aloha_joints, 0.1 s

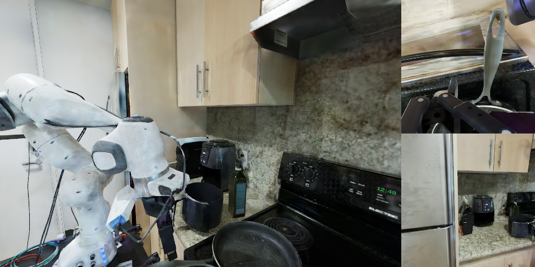R joints -32 -38 -41 -152 -20 130 -39, 137 -385 200, 17 -9 -98, 34 94 -2, 88. Camera -43 -743 558, 61 78 -14, 79 -62 0
[-0.561, -0.657, -0.723, -2.653, -0.355, 2.262, -0.682, 1.00]

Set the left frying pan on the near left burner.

[-0.564, -0.667, -0.720, -2.650, -0.344, 2.223, -0.676, 1.00]
